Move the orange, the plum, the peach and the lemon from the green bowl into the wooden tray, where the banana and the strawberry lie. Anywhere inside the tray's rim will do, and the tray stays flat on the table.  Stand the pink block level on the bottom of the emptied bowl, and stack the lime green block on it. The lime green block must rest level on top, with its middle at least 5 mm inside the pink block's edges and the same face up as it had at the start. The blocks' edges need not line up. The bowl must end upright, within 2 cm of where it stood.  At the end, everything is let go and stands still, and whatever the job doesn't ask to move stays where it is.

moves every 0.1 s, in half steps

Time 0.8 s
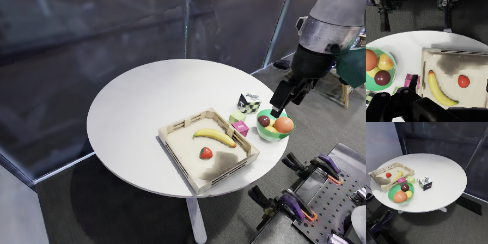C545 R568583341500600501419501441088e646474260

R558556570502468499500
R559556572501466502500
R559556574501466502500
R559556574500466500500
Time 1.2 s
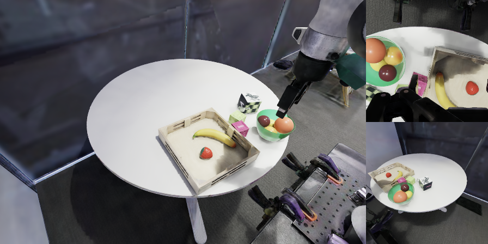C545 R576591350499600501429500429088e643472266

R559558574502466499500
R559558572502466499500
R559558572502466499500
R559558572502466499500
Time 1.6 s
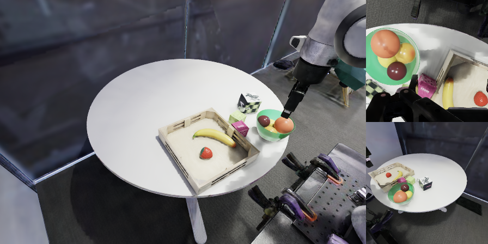C545 R584599359499600500441500419088e639470274

R559558574502468499500
R558556577502468499500
R559554580502470499500
R558554583501472497500
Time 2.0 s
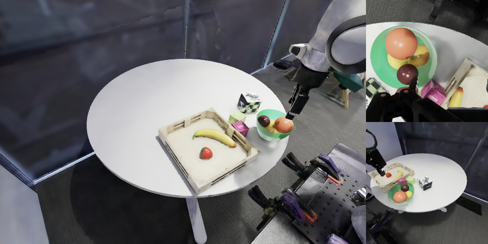C545 R593607368499600499454499411088e634469284

R556550582501476497500
R541540566501482497500
R535534560502486499500
R528528552502490499500
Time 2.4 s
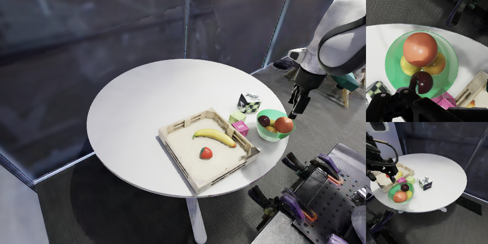C545 R599613375500600499462499408088e630470293

R526524548503492501500
R525520544503494501500
R521518539
R517514534
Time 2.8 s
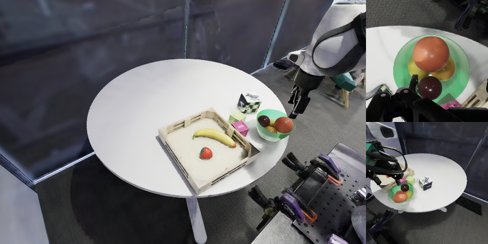C545 R603616379501600499464499407088e627471298

R514512533
R514510531
R514508531503498503500
R513508529
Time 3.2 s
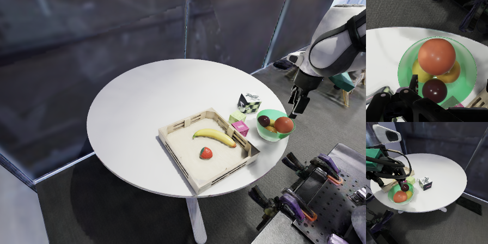C545 R604618381501600499465499406088e626471301

R512506526
R508502521
R504500518
R502498516
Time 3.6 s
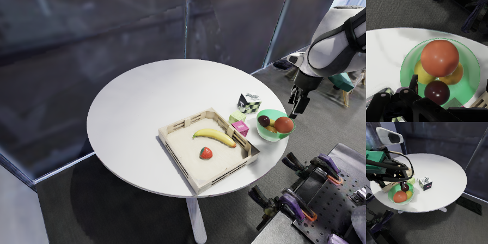C545 R605619382501600499465499406088e625472302

R502498516
R502498516
R503498514
R503498509
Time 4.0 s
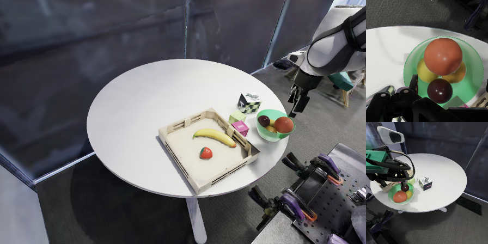C545 R605619384500600500465500406088e625472303

R502500506
hold
hold
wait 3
R499514498500500500493
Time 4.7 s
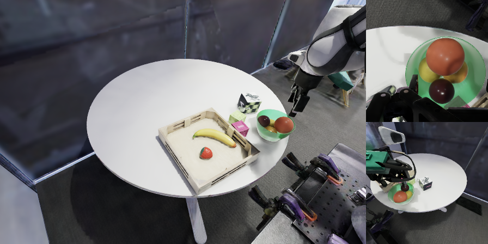C545 R605619384500600500465500406087e624472304

R502530499500500500493
R502558499500500500495
R503576497
R500570496
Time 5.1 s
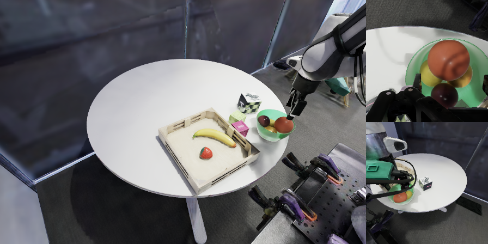C545 R606625385499600501465500406081e621474308

R498568494
R497558497
R496550500
R496544501
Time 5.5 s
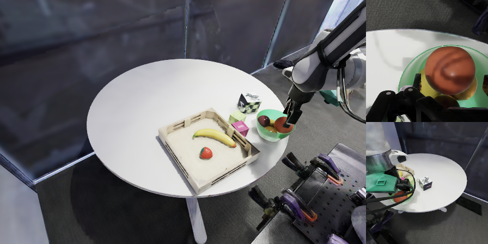C545 R606634384500600500465500406081e616477315

R496534501
R496528501
R496522501
R494520500
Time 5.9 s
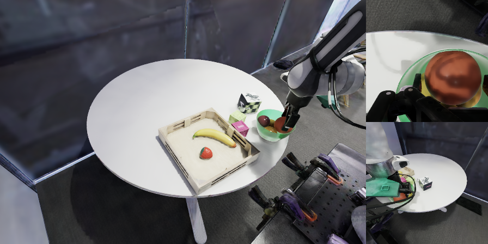C545 R607638384500600500465500406081e614480319

R494520500
R493520498
R495518498
R495512498
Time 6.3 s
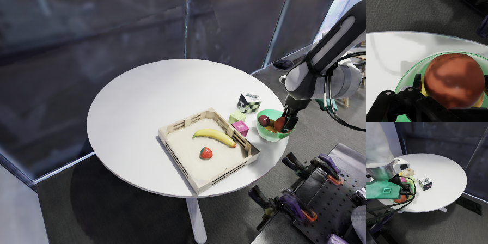C545 R607641384500600500465500406081e614481322

R494506500
R494502500
R492500501
R494498500
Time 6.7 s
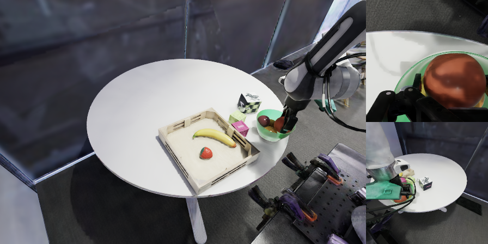C545 R606641384500600500465500406081e613481322

hold
hold
hold
hold
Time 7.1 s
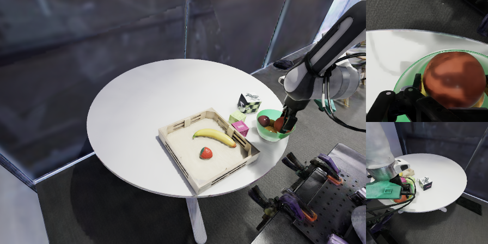C545 R606641384500600500465500406081e614481322

R499500498498500501460
R499500498498500501460
R499500498500500500460
R501500497500500500460
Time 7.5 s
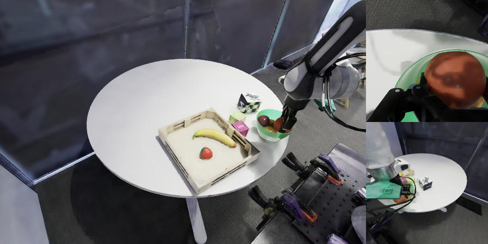C545 R606641384500600500465500406068e614481322

R501500497498498501460
R501500497498498501460
R501500497498500501460
hold
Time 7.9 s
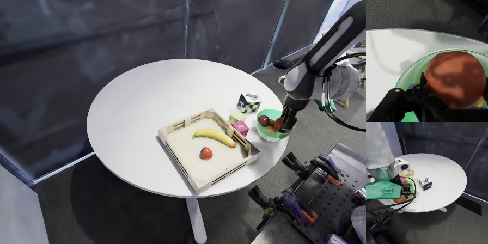C545 R606641384499600500466500406068e614481322

R495484498
R489470500
R480450499
R472430500
R453400488
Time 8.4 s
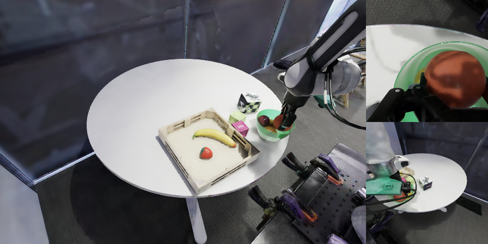C545 R604637385499600500466499406068e615479319

R435378475499504498490
R424388462502506499490
R420406451502508499490
R421442442500510500490
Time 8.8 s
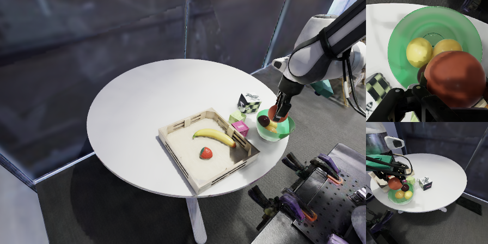C545 R592623382499600500465500406068e618474308

R423470437499510498490
R421492437499510498490
R422504439500510496490
R422510444500510496490
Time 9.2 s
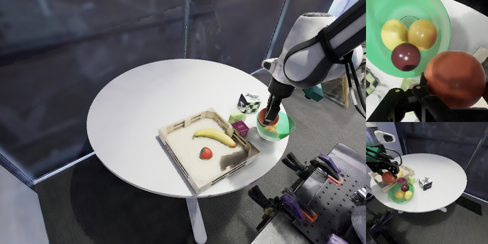C545 R579622375498600499461499408068e617473304

R421516448501512497490
R420522451501512497490
R419526455503512497490
R417530460504512499490
